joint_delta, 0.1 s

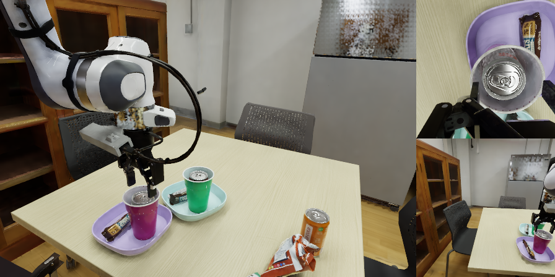R joints -12 5 13 -154 -5 158 19, 415 13 138, 0 0 -100, 26 97 0, 75. Camera -14 -329 481, 87 34 -36, 38 -93 2

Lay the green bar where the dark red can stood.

R488438490494550439494499
